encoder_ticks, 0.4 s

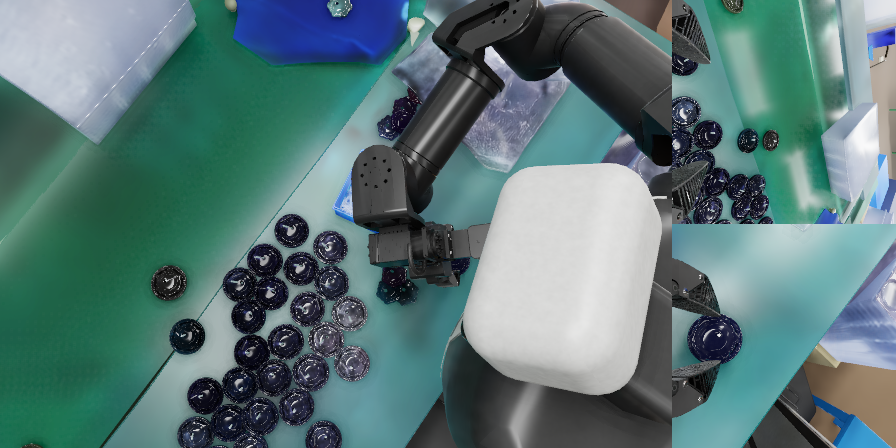R joints -60 -25 103 -106 16 -42 95, 119 -92 43, -34 -30 -89, -65 76 0, 45. L joints 33 7 60 -140 1 45 -78, 259 439 202, 74 -33 -59, -38 -92 3, 92. Camera 219 119 1098, 9 -13 -99, -81 -59 0
1364,1767,3221,840,2231,1567,3133,45,2429,2127,2734,455,2057,2559,1162,92

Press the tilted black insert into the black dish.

1369,1774,3231,863,2250,1554,3115,39,2429,2127,2734,455,2057,2559,1162,92
